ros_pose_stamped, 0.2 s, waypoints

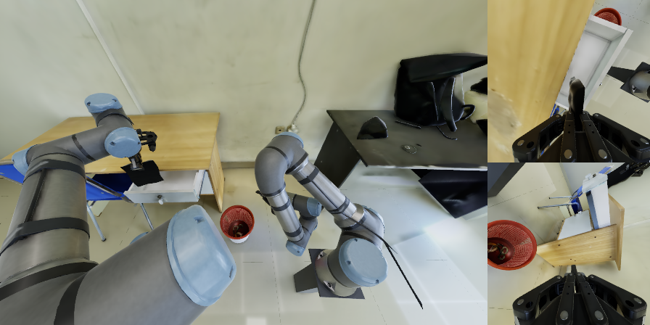R 356 -48 -173, 48 79 -37, 42 16 89, 0. L 307 483 83, 9 23 -97, -88 -44 -19, 9. Camera -111 -2 548, 70 5 -72, 4 -100 -3
right_pose: {position: {x: 0.3556, y: -0.0482, z: -0.1731}, orientation: {x: 0.330, y: 0.759, z: 0.555, w: 0.075}}
right_gripper: {position: 0.0002}
left_pose: {position: {x: 0.3072, y: 0.4828, z: 0.0829}, orientation: {x: -0.849, y: 0.514, z: 0.019, w: 0.122}}
left_gripper: {position: 0.0088}

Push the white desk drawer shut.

right_pose: {position: {x: 0.3099, y: 0.0509, z: -0.1499}, orientation: {x: 0.229, y: 0.758, z: 0.608, w: 0.061}}
right_gripper: {position: 0.0000}
left_pose: {position: {x: 0.2933, y: 0.5166, z: 0.1040}, orientation: {x: -0.745, y: 0.661, z: -0.028, w: 0.087}}
left_gripper: {position: 0.0003}
